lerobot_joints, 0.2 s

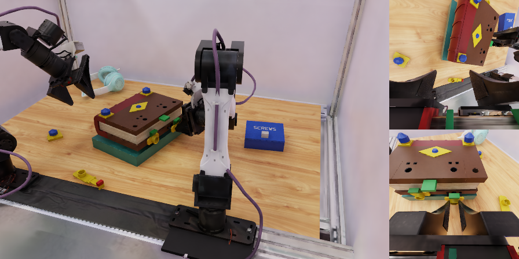R joints 10 98 32 38 -60 -25, 320 -112 73, 29 93 -24, 95 -30 1, 22. L joints -26 56 53 -46 5 -32, 212 160 184, 53 -37 -76, -6 -91 41, 89. Camera -556 -440 623, 81 26 -52, 30 -95 0
{"right_j1.pos": 9.9, "right_j2.pos": 97.8, "right_j3.pos": 31.7, "right_j4.pos": 38.2, "right_j5.pos": -60.1, "right_j6.pos": -25.4, "right_grip.pos": 25, "left_j1.pos": -26.2, "left_j2.pos": 56.3, "left_j3.pos": 53.0, "left_j4.pos": -46.4, "left_j5.pos": 5.5, "left_j6.pos": -31.8, "left_grip.pos": 99}

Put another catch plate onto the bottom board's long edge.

{"right_j1.pos": 10.3, "right_j2.pos": 98.0, "right_j3.pos": 31.8, "right_j4.pos": 38.8, "right_j5.pos": -59.7, "right_j6.pos": -24.9, "right_grip.pos": 0, "left_j1.pos": -26.2, "left_j2.pos": 56.3, "left_j3.pos": 53.0, "left_j4.pos": -46.4, "left_j5.pos": 5.5, "left_j6.pos": -31.8, "left_grip.pos": 100}
